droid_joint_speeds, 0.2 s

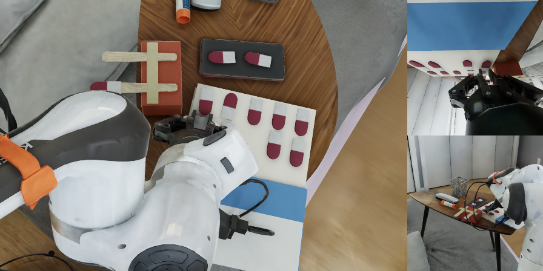R joints 104 -14 -152 -119 52 151 -83, 496 -472 19, 67 -4 -74, 12 99 6, 25. Camera 299 -480 629, 27 0 -96, 10 -99 3

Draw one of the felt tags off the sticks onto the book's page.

[-0.11, -0.01, 0.12, 0.00, -0.06, 0.02, 0.03, 1.00]
